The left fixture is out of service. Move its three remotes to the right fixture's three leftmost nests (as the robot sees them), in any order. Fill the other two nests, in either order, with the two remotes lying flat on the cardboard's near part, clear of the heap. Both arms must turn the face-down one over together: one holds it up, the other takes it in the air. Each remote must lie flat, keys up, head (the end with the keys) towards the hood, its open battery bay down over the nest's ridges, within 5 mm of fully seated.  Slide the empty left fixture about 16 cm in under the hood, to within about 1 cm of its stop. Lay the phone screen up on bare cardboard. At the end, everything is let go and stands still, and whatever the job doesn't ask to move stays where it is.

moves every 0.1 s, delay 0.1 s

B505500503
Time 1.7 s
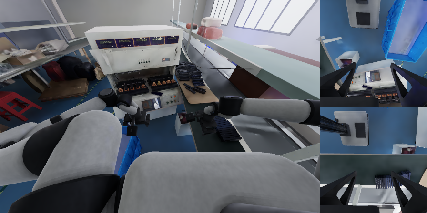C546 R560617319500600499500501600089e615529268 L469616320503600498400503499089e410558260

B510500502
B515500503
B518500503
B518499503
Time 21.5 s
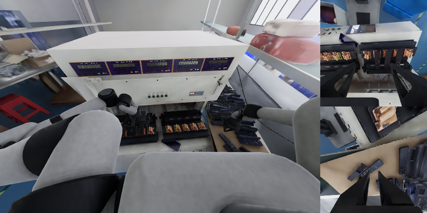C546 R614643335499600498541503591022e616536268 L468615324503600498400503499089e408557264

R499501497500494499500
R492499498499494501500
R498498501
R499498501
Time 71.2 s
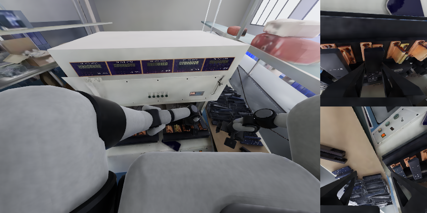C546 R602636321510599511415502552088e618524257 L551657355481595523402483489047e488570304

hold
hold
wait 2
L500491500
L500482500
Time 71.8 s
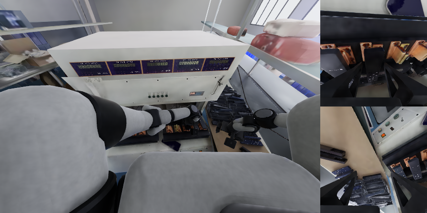C546 R602636321510599511415502552088e618524257 L551657355481595523402483489055e487569305

L498472500
L492469501
L472479500500498500505
L458489498500499499505
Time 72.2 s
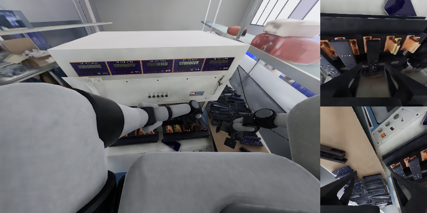C546 R602636321510599511415502552088e618524257 L551646355484596524402486490056e480567306

L437499496500499500500
L427502495500498499500e434485495
L424500495e433480490
L424497497500498498500
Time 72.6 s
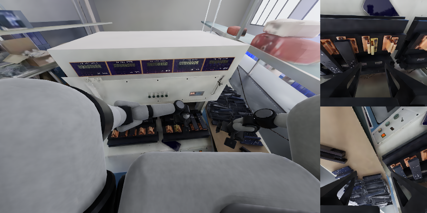C546 R602636321510599511415502552088e618524257 L529644352486596524401488490059e458564305

L425497495
L425498493500499498500
L426498491500500498500
L426497492500500498500
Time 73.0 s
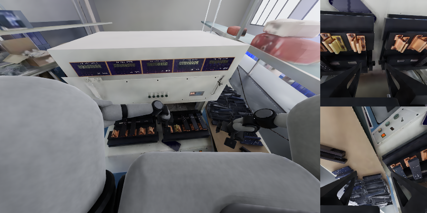C546 R602636321510599511415502552088e618524257 L498644349491597524401493489059e434554296

L426496494500500498500
L426496493500500498500e465477467
L429496492501500499500e470480467
L432498492501499498500
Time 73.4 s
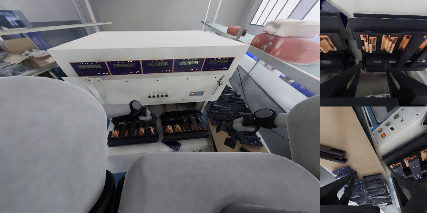C546 R602636321510599511415502552088e618524257 L473642348494597525401497490059e421545286

L441501489
L448502492499499499500
L461509496
L472516497
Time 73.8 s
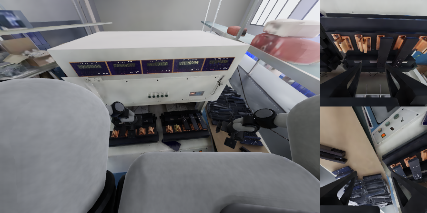C546 R602636321510599511415502552088e618524257 L450643346497596526400499490059e415539278

L487519495
L496517498
L502509501
L502502502
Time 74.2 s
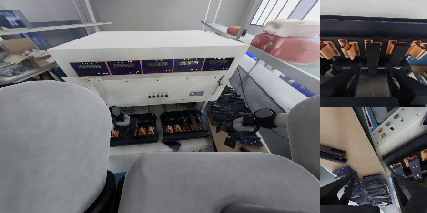C546 R602636321510599511415502552088e618524257 L446650343496597524401499490059e415541277

L500499503
L500499503
L500499503
hold
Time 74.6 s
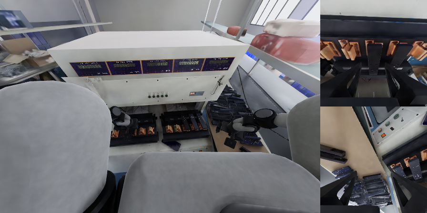C546 R602636321510599511415502552088e618524257 L446650344496597525401499490059e415542277

hold
hold
L499506501
L499512502
L500515501
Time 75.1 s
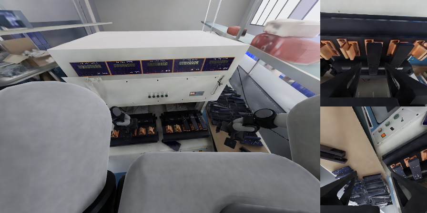C546 R602636321510599511415502552088e618524257 L445651345496597525401498490059e415543278

L502515500
L501513500
L500511499
L500506499500501499464
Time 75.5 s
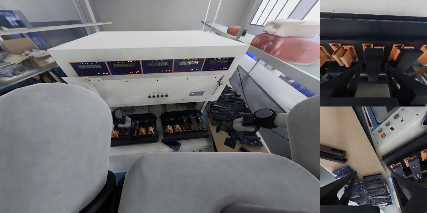C546 R602636321510599511415502552088e618524257 L445657345496597525401499490059e416547279

L501502500500501499464
L500500501500500500478
L500499500500500500490
L500500499500500500490
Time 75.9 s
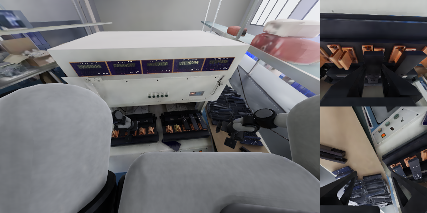C546 R602636321510599511415502552088e618524257 L445658345497597525400499490034e416546279

L500500500500500500490
L500493500
L500486499
L503475498
L501466500
L510470500
L519477500
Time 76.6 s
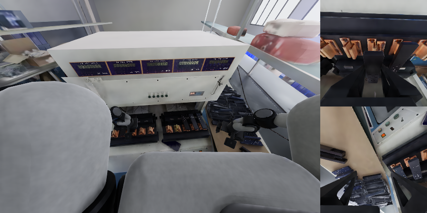C546 R602636321510599511415502552088e618524257 L447649345498596526400500490034e415543278

L542488501
L558494504
L573497506
L576497505e517531520
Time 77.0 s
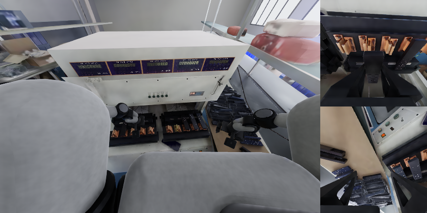C546 R602636321510599511415502552088e618524257 L462645346495597526401498489034e417544281

L576498505e521535521
L576501502
L575501502
L573499505
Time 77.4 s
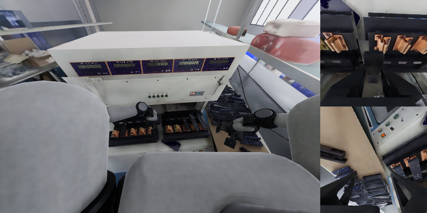C546 R602636321510599511415502552088e618524257 L494644350496596526400499490034e429557291

L572499504
L574499503
L566500504e546527514
L558500504e544523511
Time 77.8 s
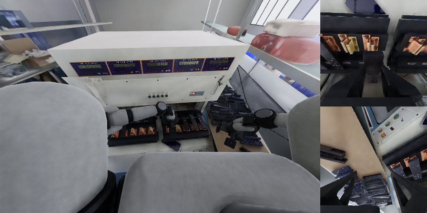C546 R602636321510599511415502552088e618524257 L521644352497597526400499490034e445567298

L541509502
L530516500
L515519500
L507517499
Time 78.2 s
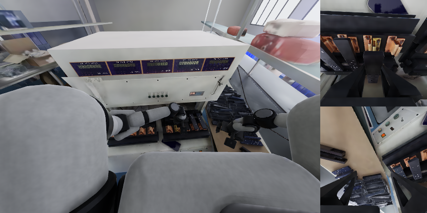C546 R602636321510599511415502552088e618524257 L534649354497597526401500490034e457573301

L502510498
L502503497
L504499498
L503499498
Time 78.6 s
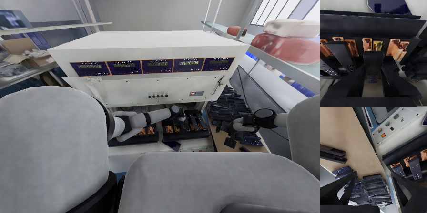C546 R602636321510599511415502552088e618524257 L533652354496597526401499489034e459575300

L502500498
L502500498
L501500498
hold
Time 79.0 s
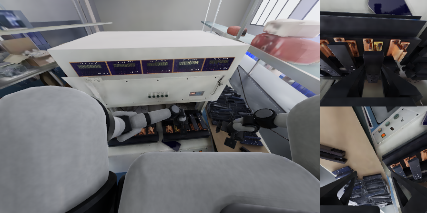C546 R602636321510599511415502552088e618524257 L533652353497597525401499490034e459575300

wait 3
L500501499
L500503499
L500504498
L501505497
L501505497
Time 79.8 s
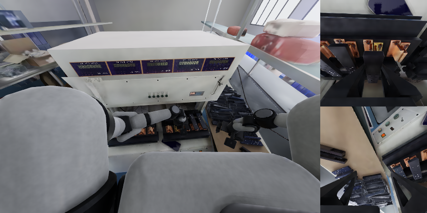C546 R602636321510599511415502552088e618524257 L534653353497597526400499491034e459575300

L500505498
L500505499
L500506499
L501506499
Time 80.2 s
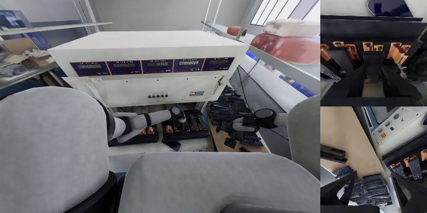C546 R602636321510599511415502552088e618524257 L534655352497597526400499491034e459576300

L501506499
L501506499
L500506499
L500506499
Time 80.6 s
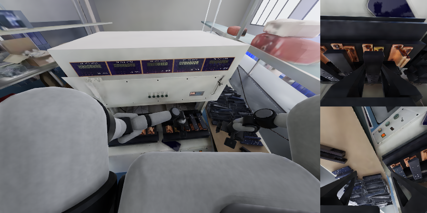C546 R602636321510599511415502552088e618524257 L534656352497597526400499491034e460576300

L501506500
L501504499
L501502499
hold
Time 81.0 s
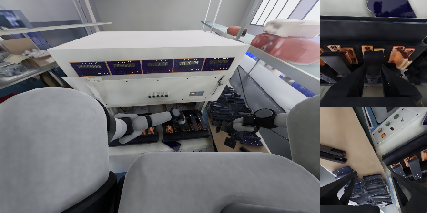C546 R602636321510599511415502552088e618524257 L534658352497597526400499491034e460577300

hold
hold
L501501499500500500523
L501501499500500500523
L500501499500500500517
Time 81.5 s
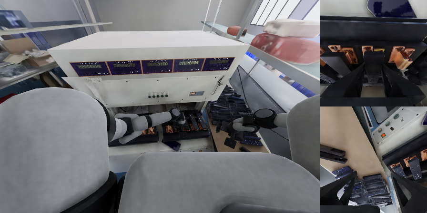C546 R602636321510599511415502552088e618524257 L534658352497597526400499491054e460577299

hold
hold
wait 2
L499491501
L500482500
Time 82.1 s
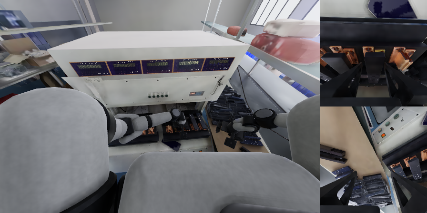C546 R602636321510599511415502552088e618524257 L535658352497597526400500491055e460576300

L499472499
L494467502
L475475501500499501505
L460485499500499501505
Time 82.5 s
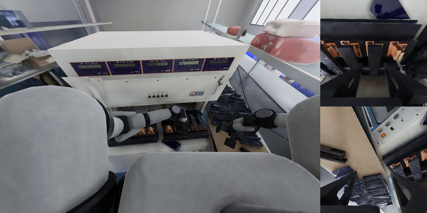C546 R602636321510599511415502552088e618524257 L534648351499597526400501492056e455574300

L440494498
L431496497
L427495497
L427494497
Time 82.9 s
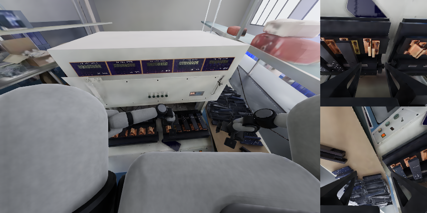C546 R602636321510599511415502552088e618524257 L508646349497597525400500491059e437565294

L428494496e457475473
L429493495e462475471
L429496493
L427499490
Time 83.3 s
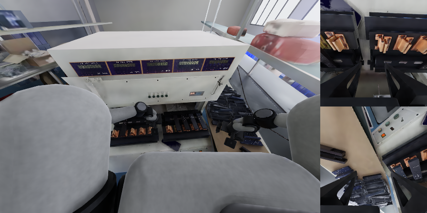C546 R602636321510599511415502552088e618524257 L484644348498596526400500490059e423556285

L428497492
L429494495
L432494495
L431495496
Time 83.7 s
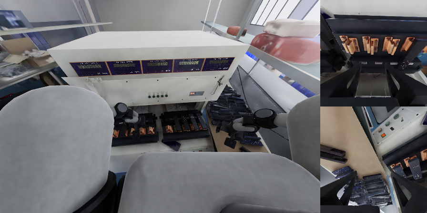C546 R602636321510599511415502552088e618524257 L454643345499597526400501491059e413544275

L438497496
L447498495
L464508495
L475516496e497511496
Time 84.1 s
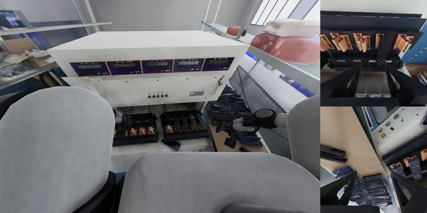C546 R602636321510599511415502552088e618524257 L434643344497596526400500491059e411539271

L488519497e499516499
L498519494
L501512496
L504503500
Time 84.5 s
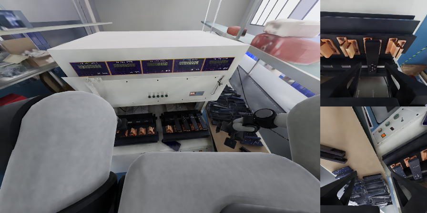C546 R602636321510599511415502552088e618524257 L428650343496597525401499490059e410543270

L502499501
L501499501
L501499502
L501498502
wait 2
L501505501
L501512501
